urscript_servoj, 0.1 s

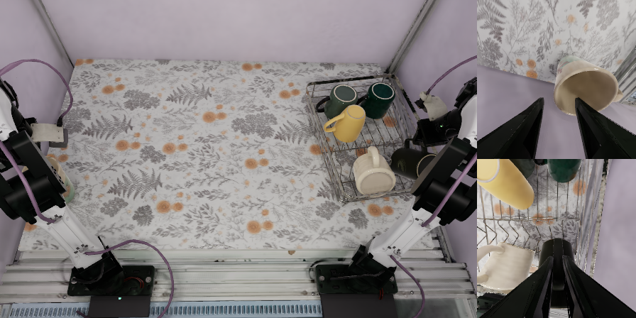R joints -35 104 93 -69 -13 -45, 332 -493 167, 27 8 -96, 20 -98 -2, 15. L joints 35 106 94 -78 -2 108, 276 506 153, -2 3 -100, -96 -29 1, 49. Camera -187 37 939, 51 -5 -86, -1 -100 4
servoj([-0.6081, 1.8134, 1.6284, -1.1956, -0.2287, -0.7933]) # right
rq_move(215) # right
servoj([0.6075, 1.8462, 1.6378, -1.3635, -0.0363, 1.8896]) # left
rq_move(121) # left

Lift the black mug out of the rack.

servoj([-0.6179, 1.7964, 1.6967, -1.2559, -0.2291, -0.8025]) # right
rq_move(255) # right
servoj([0.6089, 1.8502, 1.6718, -1.3782, -0.0076, 1.8908]) # left
rq_move(119) # left
